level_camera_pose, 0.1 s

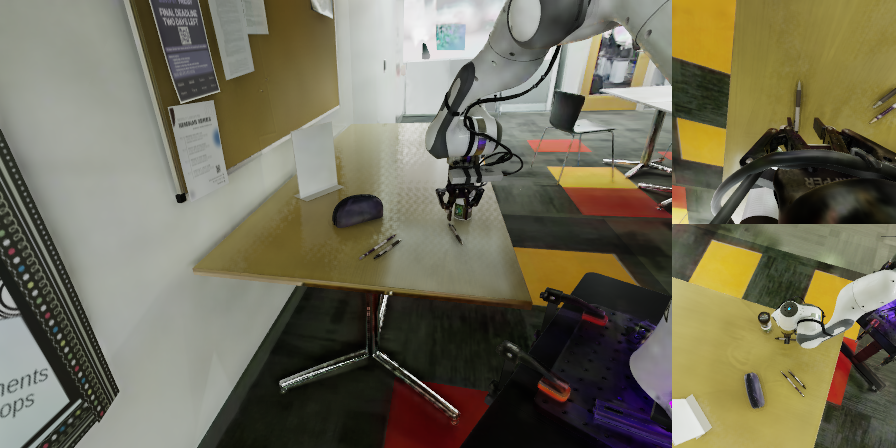R 341 497 995, 0 100 1, -100 0 -1, 44. Camera 563, -3 45 89, 100 6 0
R585624499500600501400500499044

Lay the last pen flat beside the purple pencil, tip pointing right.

R585627499500600501400500499044
